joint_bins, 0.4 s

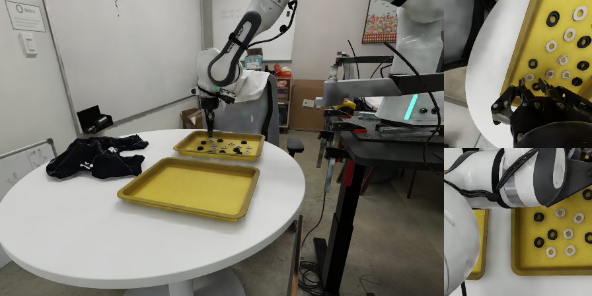R joints -4 59 -2 -89 2 148 -25, 674 -65 36, 0 0 -100, -32 95 0, 39. Camera 403 872 342, 21 -91 -36, -97 -22 -1

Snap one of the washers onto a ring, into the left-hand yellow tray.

127 135 128 135 128 128 128 115
